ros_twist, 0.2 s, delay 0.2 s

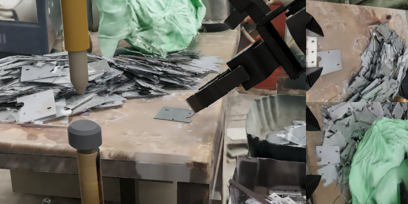R 507 -216 111, 65 2 -76, 3 -100 0, 76. L 490 83 49, 77 -7 -63, -11 -99 -1, 57. Camera 254 887 387, 34 -86 -38, -93 -36 -2

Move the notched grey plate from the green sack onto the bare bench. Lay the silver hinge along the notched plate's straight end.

right_twist: {linear: {x: 0.000, y: 0.000, z: 0.000}, angular: {x: 0.00, y: 0.00, z: 0.00}}
right_gripper: {position: 0.076}
left_twist: {linear: {x: -0.009, y: -0.022, z: 0.001}, angular: {x: -0.03, y: -0.01, z: 0.15}}
left_gripper: {position: 0.043}
